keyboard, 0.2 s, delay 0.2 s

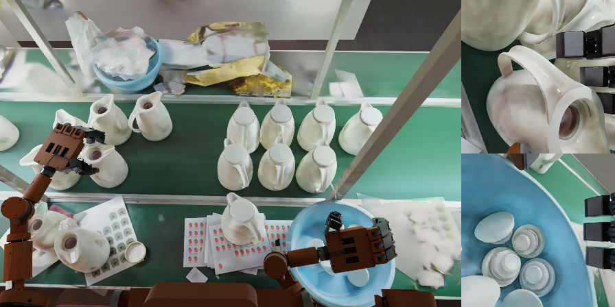R 392 1072 292, 1 84 55, -78 -33 53, 87, tips -131 -40 142, -190 -138 129, -168 -169 126, -142 -194 113. L -559 1093 556, 6 100 -7, -46 9 88, 56, tips -128 39 143, -180 148 122, -142 164 125, -75 145 110. Camera 1271, -1 88 47, 100 2 0

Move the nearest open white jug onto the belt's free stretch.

R> x1 L> d2 r16 s3 x6 thumb 1 -7 2 index 6 -6 -3 middle 6 -6 -1 ring -9 10 3
